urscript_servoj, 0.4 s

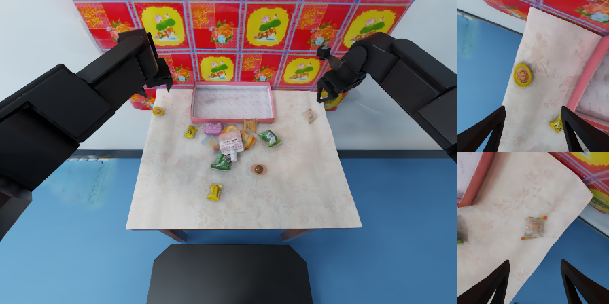R joints -52 33 50 -58 -53 18 77, 678 -282 121, 15 9 -98, 55 -84 1, 58. L joints 53 -22 -53 61 51 50 -79, 688 239 117, 16 5 -99, 36 -93 1, 63. Torso joints 131. Base. Camera 221 23 569, 49 -1 -87, 1 -100 2
servoj([-0.9139, 0.5681, 0.8674, -1.0094, -0.9290, 0.3191, 1.3379]) # right
rq_move(107) # right
servoj([0.9177, -0.3780, -0.9273, 1.0729, 0.8987, 0.8646, -1.3814]) # left
rq_move(93) # left
set_torso([0.131])
set_base([0.000, 0.000, 0.0000])

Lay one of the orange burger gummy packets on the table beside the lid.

servoj([-0.9141, 0.5676, 0.8521, -1.0046, -0.9217, 0.3194, 1.3382]) # right
rq_move(106) # right
servoj([0.9169, -0.3780, -0.9177, 1.0756, 0.8906, 0.8660, -1.3762]) # left
rq_move(94) # left
set_torso([0.136])
set_base([0.000, 0.000, 0.0005])
